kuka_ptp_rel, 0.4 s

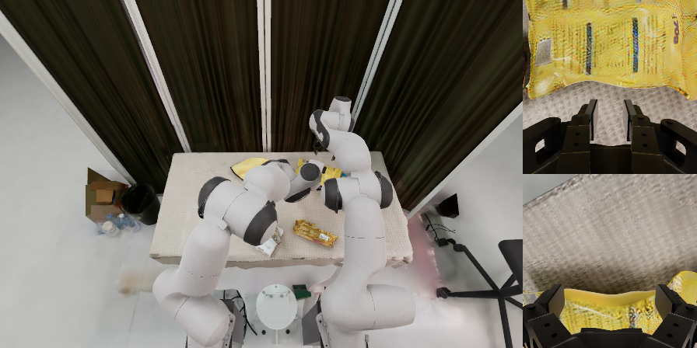R joints 0 60 -6 -53 11 102 -26, 738 -270 84, -19 9 -98, -44 -90 0, 80. L joints -38 32 1 -114 24 168 -81, 549 -179 87, 37 -16 -91, -41 -91 0, 24. Camera -115 26 1169, 56 2 -82, 1 -100 -2

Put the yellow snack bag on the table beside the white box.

R: GRIP(79.5)
L: PTP_REL {A1 0.16, A2 -0.01, A3 -0.17, A4 0.00, A5 0.25, A6 -0.02, A7 -0.19}
L: GRIP(24.2)
